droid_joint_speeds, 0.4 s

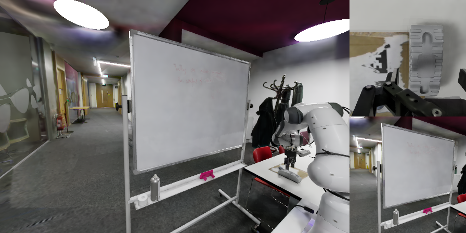R joints -37 34 -23 -107 10 135 -61, 307 -539 85, -11 1 -99, 6 100 0, 88. Camera -37 808 639, 86 -50 -14, -50 -87 4

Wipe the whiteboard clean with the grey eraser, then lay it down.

[-0.03, 0.14, 0.03, 0.02, 0.06, 0.10, -0.03, 0.00]
